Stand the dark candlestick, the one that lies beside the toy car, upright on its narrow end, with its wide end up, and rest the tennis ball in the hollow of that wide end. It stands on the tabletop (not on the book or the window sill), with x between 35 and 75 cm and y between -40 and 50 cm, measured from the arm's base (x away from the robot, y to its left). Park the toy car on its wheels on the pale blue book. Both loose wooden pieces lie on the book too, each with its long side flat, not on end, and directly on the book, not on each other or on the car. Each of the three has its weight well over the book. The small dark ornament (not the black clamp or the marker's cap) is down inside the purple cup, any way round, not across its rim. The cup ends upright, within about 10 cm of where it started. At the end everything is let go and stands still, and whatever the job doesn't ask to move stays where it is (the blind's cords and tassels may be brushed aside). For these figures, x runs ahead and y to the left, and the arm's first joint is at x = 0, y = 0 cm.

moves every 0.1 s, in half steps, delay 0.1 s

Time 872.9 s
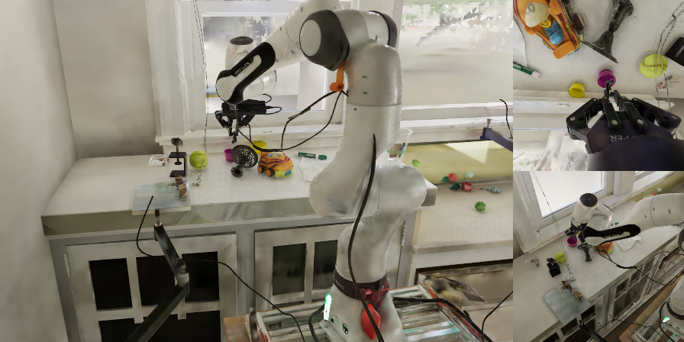C521 R475604608488589544403500474020e544516484

R491514521513478507490
R490508519511480508490
R490508519511480508490
R493508520511482508490
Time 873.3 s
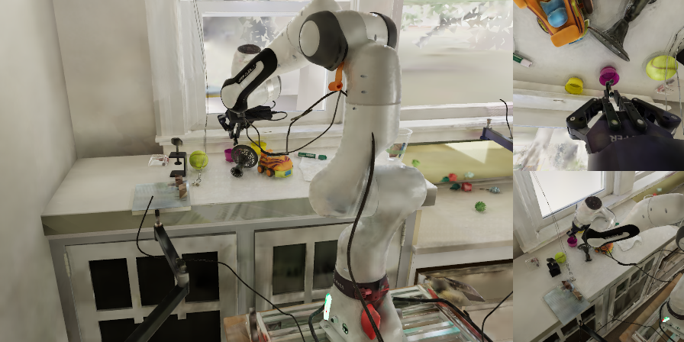C521 R475607611483586547407501464020e544516486

R493510520511482508490
R493510520512482509490
R492510518511484508490
R493506513508488507490
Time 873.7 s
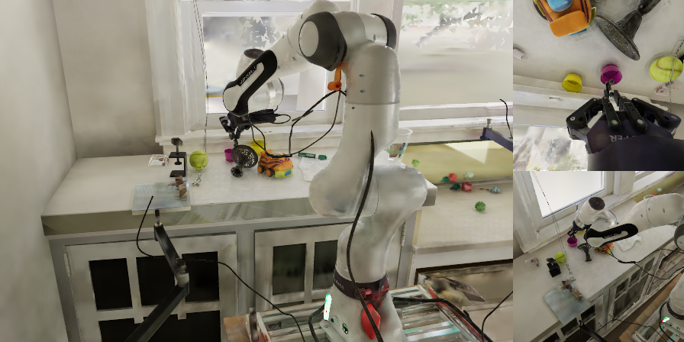C521 R475608614478584549410501457020e544517487

R492502507507492505490
R491498505506496506490
R492496502505496504490
R492496502505496504490
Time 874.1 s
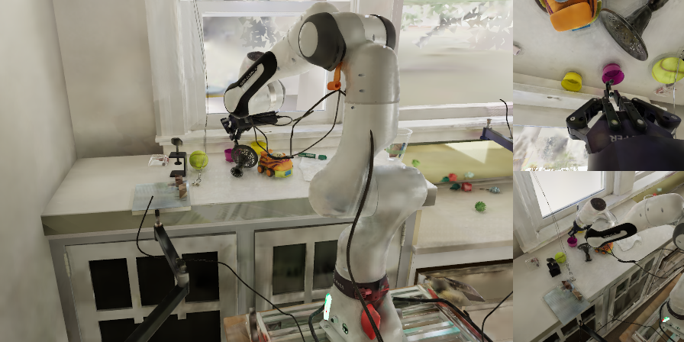C521 R476609615476584549411501455020e544517488

R492496502505496504490
R493498499503498505490
R495500498
R496500497
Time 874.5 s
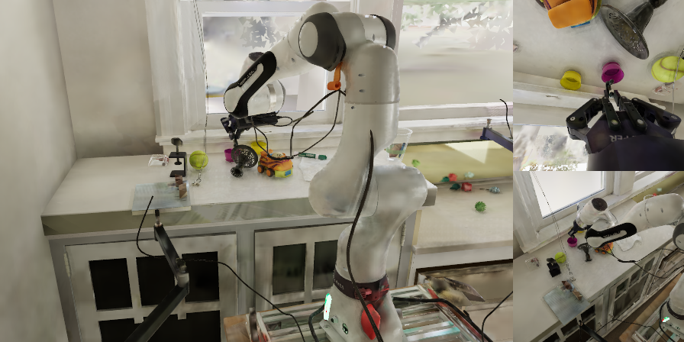C521 R475609615474582550411500454020e544517488

hold
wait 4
R496512493
R494522490
R494530485
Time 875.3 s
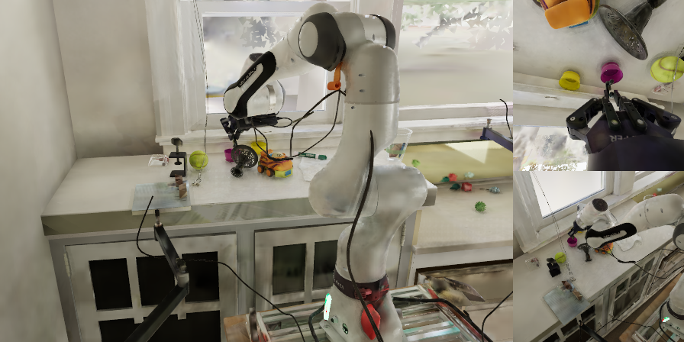C521 R474609615473582550412499453020e544517488

R495530487
R496528493
R499524498
R499524503
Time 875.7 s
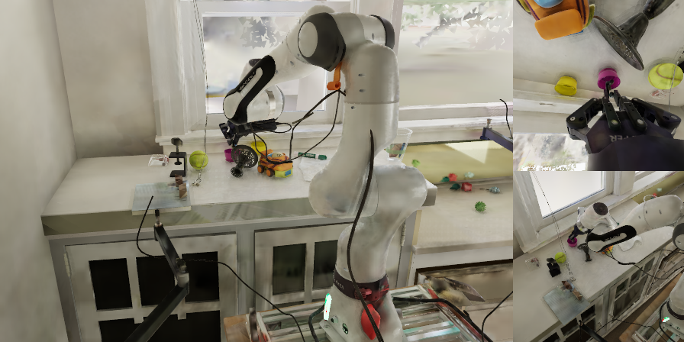C521 R473613612472582550412499453020e544517489

R502518503
R503516505
R503516505
R503512505
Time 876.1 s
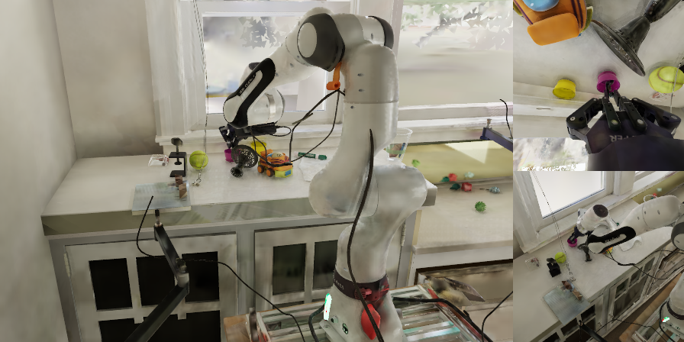C521 R473616612472582550412499453020e544518490

R504512507
R504508507501502497515
R504506507501502497515
R504504507501502497515
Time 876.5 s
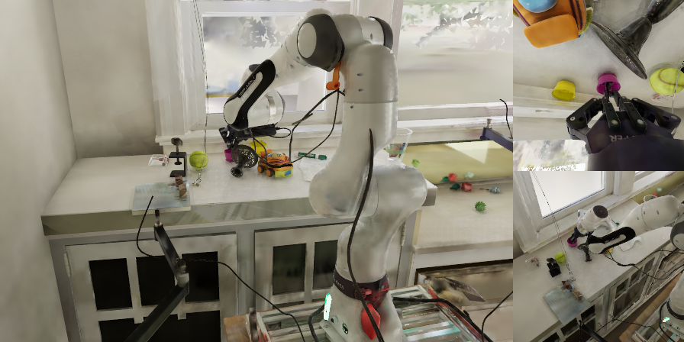C521 R473617612472582550412499452023e543518490

R504504507503502496507
R501504506
R500502504
R497502504
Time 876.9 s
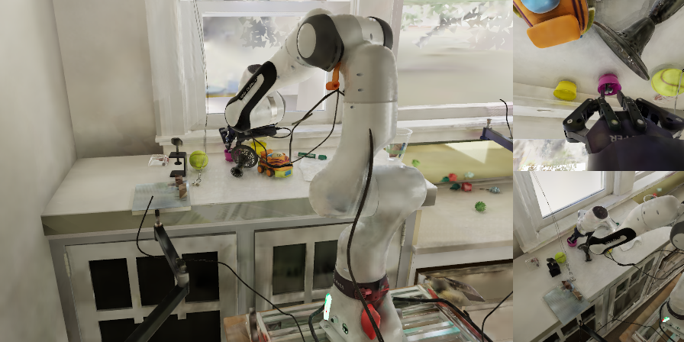C521 R474617612473582550412500453035e543518491

R497500504
R497498504
R499498503
hold
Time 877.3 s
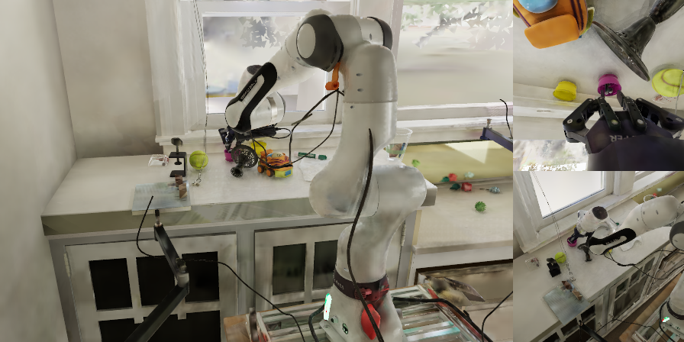C521 R474617612474582551412500453035e543518491

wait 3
R508472493497500499500
R513444486
R536420466484494493540
R563406444471490484540
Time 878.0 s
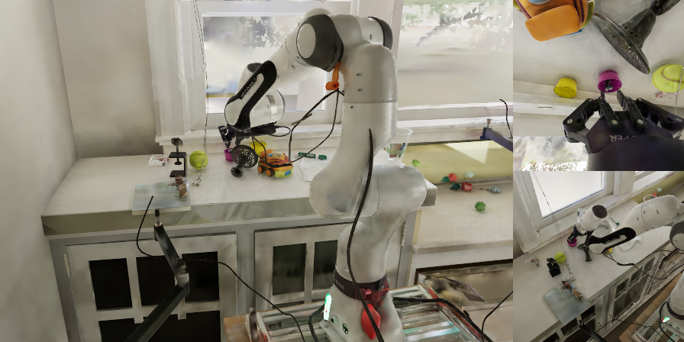C521 R474614614473582551411500454036e544518490

R579414428464486481540
R583428419463484479540
R565456427471486484532
R565484427469486485522
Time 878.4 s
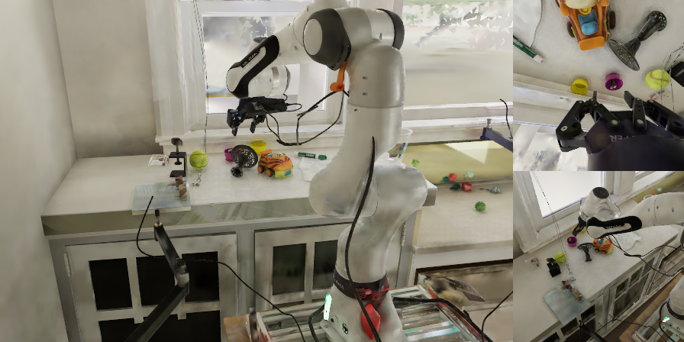C521 R484603607480591537413502450071e546515481

R567502428466486485513
R560508434470486487500
R561516436470486487500
R556522436472486486500
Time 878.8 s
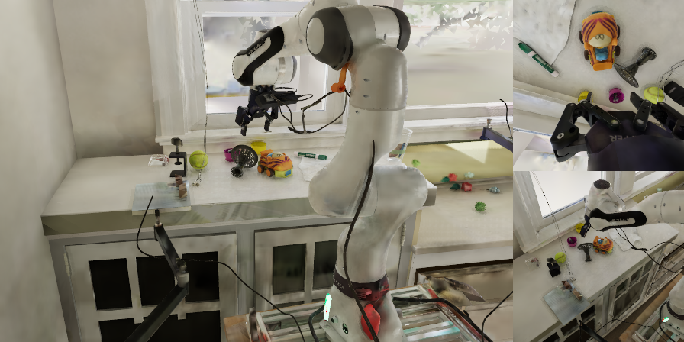C521 R494603600487596524416502446088e547514478

R553524438472486486500
R538514453479488491500
R533512461483490491500
R529512465483490491500
